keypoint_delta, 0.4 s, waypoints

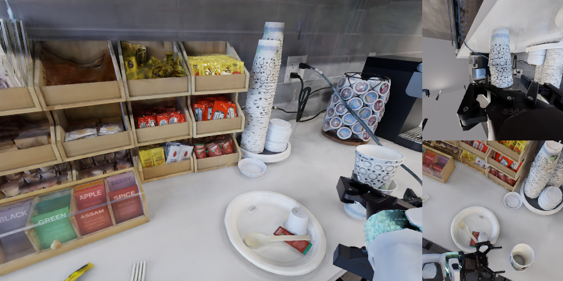R 354 275 329, 50 17 85, -86 0 50, 88. Camera 416, 1 48 88, 100 -2 0

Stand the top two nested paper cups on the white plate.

R542521573502459504503483503
